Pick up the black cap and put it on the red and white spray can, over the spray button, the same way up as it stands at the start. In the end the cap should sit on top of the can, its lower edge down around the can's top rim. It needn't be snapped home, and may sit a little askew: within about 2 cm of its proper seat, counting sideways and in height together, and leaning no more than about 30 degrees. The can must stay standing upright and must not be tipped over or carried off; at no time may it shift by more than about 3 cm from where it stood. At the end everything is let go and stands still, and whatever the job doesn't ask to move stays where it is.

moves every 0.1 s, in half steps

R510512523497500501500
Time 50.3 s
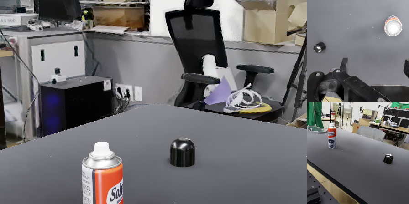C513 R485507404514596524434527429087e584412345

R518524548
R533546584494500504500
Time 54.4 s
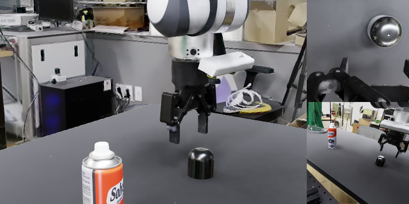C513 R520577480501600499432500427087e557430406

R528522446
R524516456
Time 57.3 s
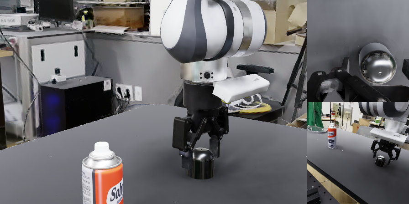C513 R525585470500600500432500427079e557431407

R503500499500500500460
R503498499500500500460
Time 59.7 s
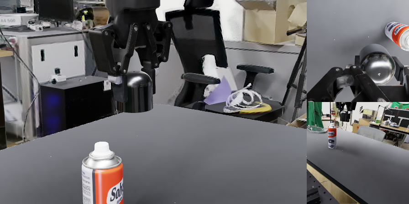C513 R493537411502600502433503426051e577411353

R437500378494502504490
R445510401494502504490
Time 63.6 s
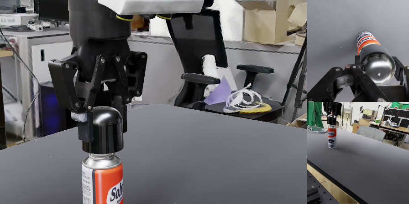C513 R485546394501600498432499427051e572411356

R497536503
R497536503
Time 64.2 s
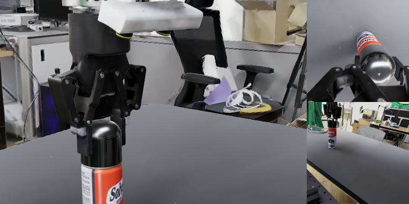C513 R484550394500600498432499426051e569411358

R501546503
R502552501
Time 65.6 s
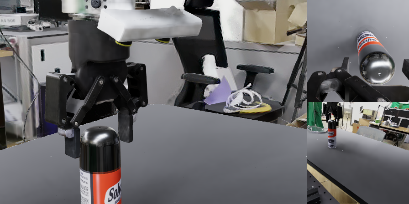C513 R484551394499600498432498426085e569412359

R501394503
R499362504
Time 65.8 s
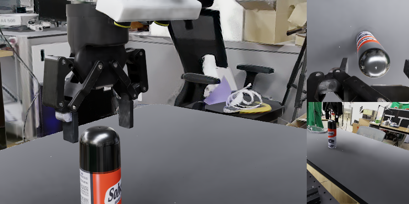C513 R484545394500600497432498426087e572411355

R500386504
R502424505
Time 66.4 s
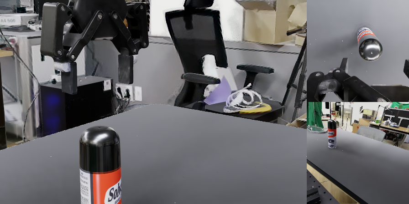C513 R484532394499600499432499426087e580411349

R500504500
R498504499
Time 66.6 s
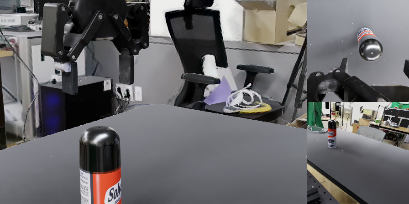C513 R484532394499600499432498426087e580411349

hold
hold
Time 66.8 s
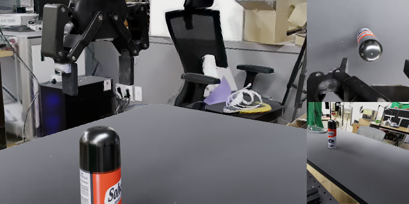C513 R484533394499600498432498426087e580411349

hold
hold
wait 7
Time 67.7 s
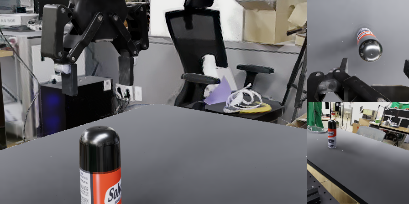C513 R484533394499600498433498426087e580411349

hold
hold
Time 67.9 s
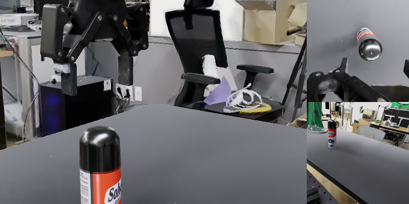C513 R484533394499600499433498426087e580411349

hold
hold
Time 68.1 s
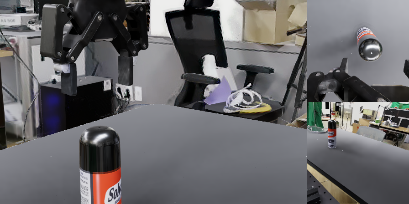C513 R484533394499600499433498426087e580411349

done
